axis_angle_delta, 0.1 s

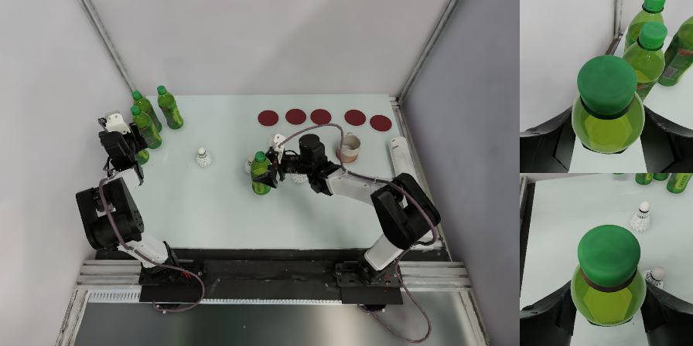R 291 34 164, 16 96 -21, 99 -17 0, 66. L 426 490 162, 90 38 -22, 39 -92 0, 66. Camera -178 4 939, 51 3 -86, 1 -100 -2

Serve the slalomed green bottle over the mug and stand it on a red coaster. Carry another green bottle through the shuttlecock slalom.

right position: 0.1 0.0 -0.4; rotation: -0.75 0.66 -0.07 0.2; gripper: 2.4
left position: 0.0 -0.1 -0.2; rotation: 0.11 -0.99 -0.08 0.4; gripper: 2.4
